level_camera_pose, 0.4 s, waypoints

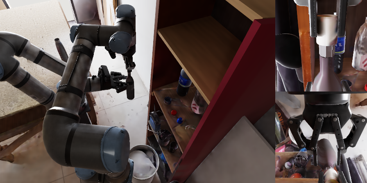R -48 701 676, 0 100 0, -36 0 93, 22. L -48 790 675, 90 26 34, 35 0 -93, 43. Camera 1194, 0 80 60, 100 0 0
R488675419500600500464500593022 L488697419590526534535500407043

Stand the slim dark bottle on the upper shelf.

R488677419500600500464499593000 L488697419590526534535500406004
